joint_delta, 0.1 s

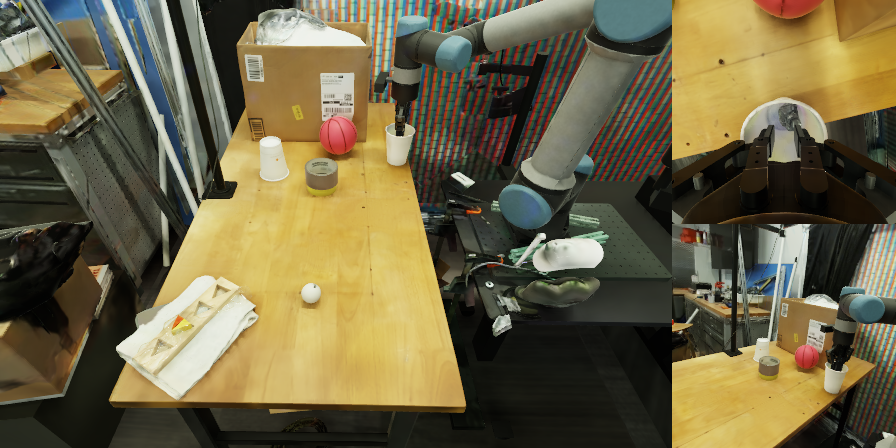R joints -225 -95 120 -115 -90 -33, 385 -203 99, -1 0 -100, -22 -98 0, 24. Camera 530 811 627, 4 -75 -66, -100 -4 0

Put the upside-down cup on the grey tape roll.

R518491430578500518492
